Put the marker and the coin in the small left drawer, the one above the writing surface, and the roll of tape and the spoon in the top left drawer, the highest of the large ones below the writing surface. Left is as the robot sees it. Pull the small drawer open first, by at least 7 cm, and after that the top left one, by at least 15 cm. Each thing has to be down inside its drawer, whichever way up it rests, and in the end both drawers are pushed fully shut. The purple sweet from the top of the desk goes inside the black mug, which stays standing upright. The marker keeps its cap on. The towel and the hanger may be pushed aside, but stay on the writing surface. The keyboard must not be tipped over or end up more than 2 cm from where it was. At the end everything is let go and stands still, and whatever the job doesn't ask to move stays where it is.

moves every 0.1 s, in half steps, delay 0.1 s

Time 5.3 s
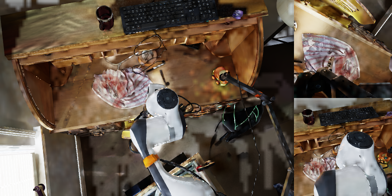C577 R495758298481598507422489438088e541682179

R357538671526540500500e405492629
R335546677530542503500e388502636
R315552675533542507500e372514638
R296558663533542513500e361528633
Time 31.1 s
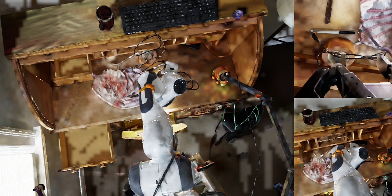C577 R512808358473585546413500450055e511697231

R497516514
R499512510
R501506506
R502500504
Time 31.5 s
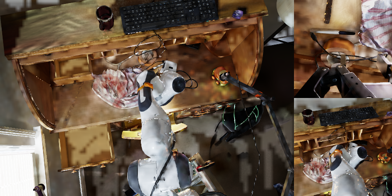C577 R511811360474585545414500449055e510698233

R502496500
R502496498
R500496496
R500498496
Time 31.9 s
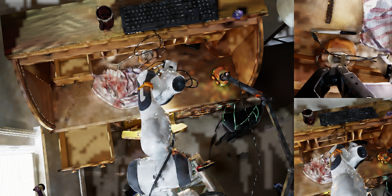C577 R512811361474585545414500449055e509699233

R498498496
R498498496
R498498496
R498498496
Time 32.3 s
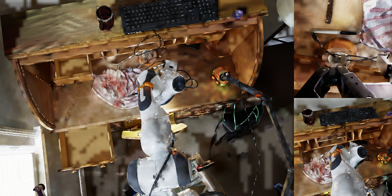C577 R511811361474585545414500450055e509699233

R498498496
R498498496
R498498496
R498498496
R500498496
R500498496
R500498496
R502498496
R502498496
R502500496
R502500496
R502502496
hold
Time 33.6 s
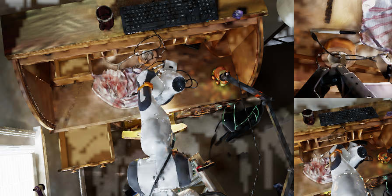C577 R511810361473585545414500450055e509699233

hold
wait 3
R500518500
R500538502502500500500
R498576504504500502500
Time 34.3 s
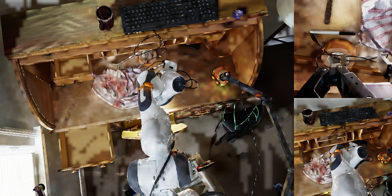C577 R511811359473585545413499450055e509699234

R499608508506500501500
R504626518506500499500
R504630526506502497500
R493596555508502495500
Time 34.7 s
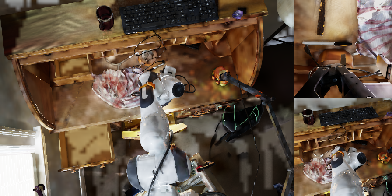C577 R509823357471584545414497450055e509702237

R481564580508500495500
R469532601508500497500
R462514612506502497500
R460510612
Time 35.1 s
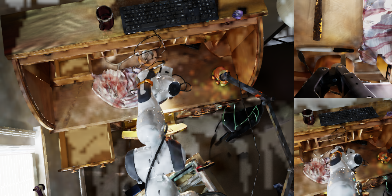C577 R506830364471583547414499449055e506710244

R458512610
R455520608
R455526606
R462530596
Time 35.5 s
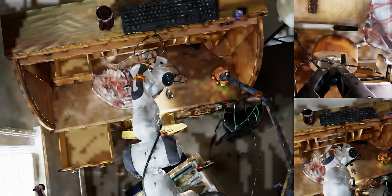C577 R499828377471583548414499450055e503717248

R470532587
R476538572
R482542564
R488552549
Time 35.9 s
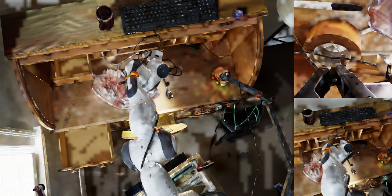C577 R493829387472583548413500450055e501725253

R494560541
R497564532
R500564528
R502550526
